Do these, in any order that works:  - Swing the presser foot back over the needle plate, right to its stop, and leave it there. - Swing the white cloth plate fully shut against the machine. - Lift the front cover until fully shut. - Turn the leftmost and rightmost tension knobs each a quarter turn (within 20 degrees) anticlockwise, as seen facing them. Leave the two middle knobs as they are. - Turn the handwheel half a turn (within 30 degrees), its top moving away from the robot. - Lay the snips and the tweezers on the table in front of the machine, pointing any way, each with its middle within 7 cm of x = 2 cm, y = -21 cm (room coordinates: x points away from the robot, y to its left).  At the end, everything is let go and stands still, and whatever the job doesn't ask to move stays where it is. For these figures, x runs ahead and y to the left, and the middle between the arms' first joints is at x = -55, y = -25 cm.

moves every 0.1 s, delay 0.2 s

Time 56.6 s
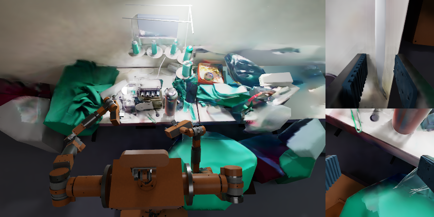C560 R522805386472582549587501549087e560808307 L423836411509600501513500401028e369774350

L500503500
L500500500
L500500500
L500500499
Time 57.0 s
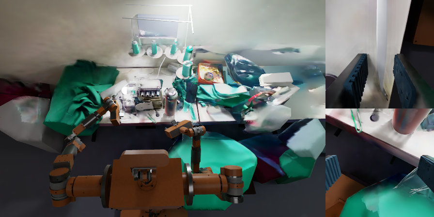C560 R522805386472582549587501549087e560808307 L423836411509600501514500401027e370774350

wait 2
L500499500500500500473
L500499500500500500473
L500499500500500500482
L500499500500500500493
L500500500500500500493
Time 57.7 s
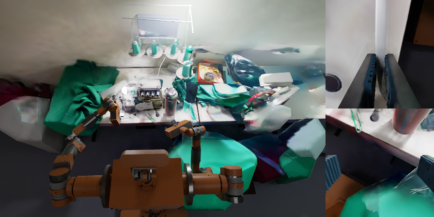C560 R522805386472582549587501549087e560808307 L423836411509600501514500401008e370774349

L500500500500500500493
L500496500
L500492501
L509483505500490500493
L518477508500480500493
L530484506501473500493
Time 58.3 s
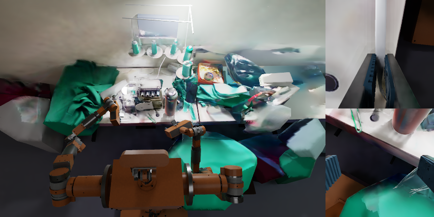C560 R522805386472582549587501549087e560808307 L423835410508600500517499401008e371774350

L535494503501468500493
L541499499500469499493
L544501497500471499493
L546502495500476499493
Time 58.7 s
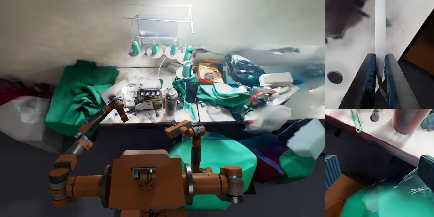C560 R522805386472582549587501549087e560808307 L436828414507600505556501417008e382775352

L548502493500480499493
L539507495500486500493e539506495
L529512497500490500493e531506494
L515514498499495500493
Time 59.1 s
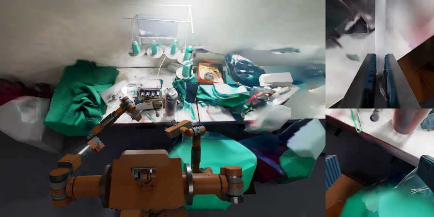C560 R522805386472582549587501549087e560808307 L454829412505600508581500441008e398778352

L505514500
L500509501
L500504499
L500501500500500500517
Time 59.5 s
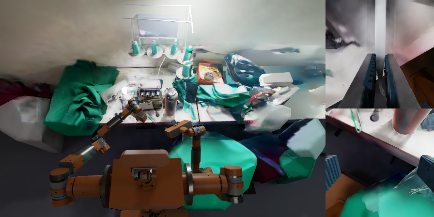C560 R522805386472582549587501549087e560808307 L460835412505600507584500446008e406780351

L500501500500500500517
L500500500500500500512
hold
hold
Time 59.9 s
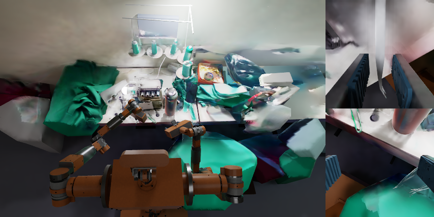C560 R522805386472582549587501549087e560808307 L460835412505600507584500447024e406780350

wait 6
L500493500
L500487500
L500475495501509500500
L500465489501517500500
L502461491503525503500
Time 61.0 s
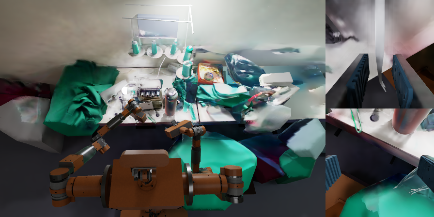C560 R522805386472582549587501549087e560808307 L459833410504600506583500444024e405779351

L504461495506531506500
L505464504517531516500
L506467512526530524500
L510467515529530526500e519495502
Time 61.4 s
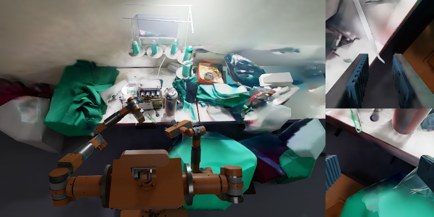C560 R522805386472582549587501549087e560808307 L460817408499599514555512418024e403774355

L511467517529529526500e525517486
L514467516528529525505
L513469514527529525505
L513470513527528525500e507550451
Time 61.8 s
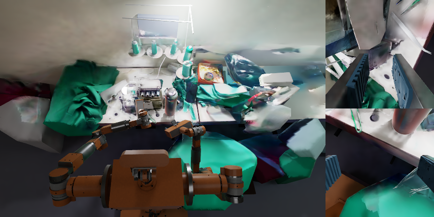C560 R522805386472582549587501549087e560808307 L463801417478578559502560420026e409774354

L512471513527528525500e491545453
L510477514525526523500
L507480516523523522500
L502491514512512513500e481512486
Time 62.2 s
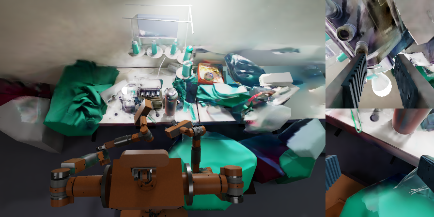C560 R522805386472582549587501549087e560808307 L469786424489539591447576461029e411791338

L498502512502502503500e503510486
L500503506
L499501502
hold
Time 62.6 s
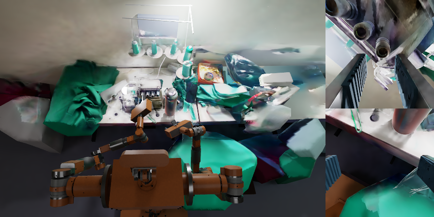C560 R522805386472582549587501549087e560808307 L470782430499524597432571482029e404796333

hold
L500501502
L500502504
L501504509e511508486
L502505513e516510483
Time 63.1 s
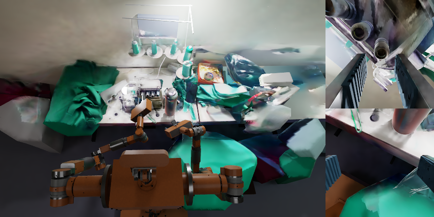C560 R522805386472582549587501549087e560808307 L469783430499524597432571482029e404796332

L502509513
L501508513
L501505510e512505489
L500502507e516507484
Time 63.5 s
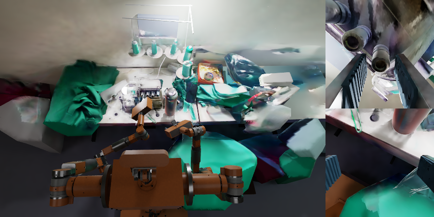C560 R522805386472582549587501549087e560808307 L470786435499524597431570482029e409799328

L500503502499500500488
L500501500500500500488
L500500500500500500493
L501500500500500500495
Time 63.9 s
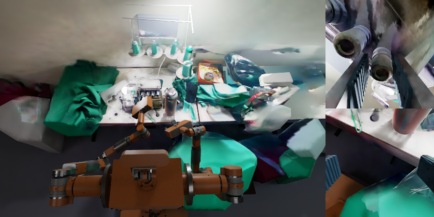C560 R522805386472582549587501549087e560808307 L470786438499524597431570482023e413800326

L500500500500500500495
L500500500500500500495
L500500500500499495505
L500500500500498491500
L500500500499495481500
L500501500499493472500e523507476
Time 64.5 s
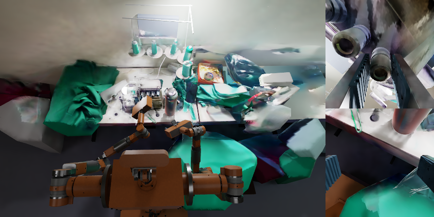C560 R522805386472582549587501549087e560808307 L470786438499524597435573481022e414800324

L500501500499492466500e527507472
L500502499499491462500
L500502499499490462500
L500502499499490463500
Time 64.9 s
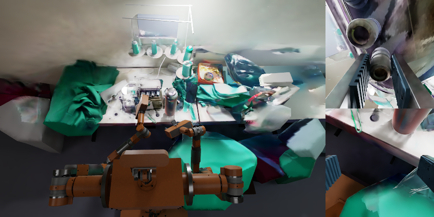C560 R522805386472582549587501549087e560808307 L470786438499524597475594477022e422802316

L500502499499491462500
L500502500499491462500
L500501500499491465500e511498492
L500501499499492468500e506499496
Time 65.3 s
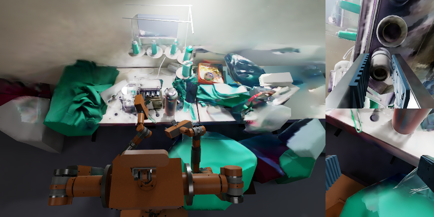C560 R522805386472582549587501549087e560808307 L471786438499523597533592479022e431803308

L500501500499495479500
L499501500499497488500
L500500500500498494500
Le494501504
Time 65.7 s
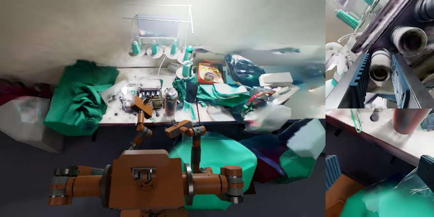C560 R522805386472582549587501549087e560808307 L471786438499523597566573483022e435802306

Le493502505
hold
L500501500500500500514
L500501500500500500509
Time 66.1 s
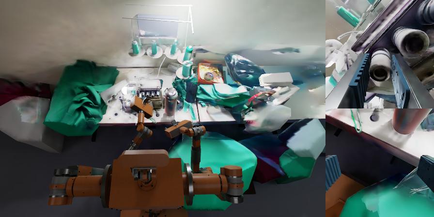C560 R522805386472582549587501549087e560808307 L471786438498523597570569485022e435802306

hold
hold
hold
hold
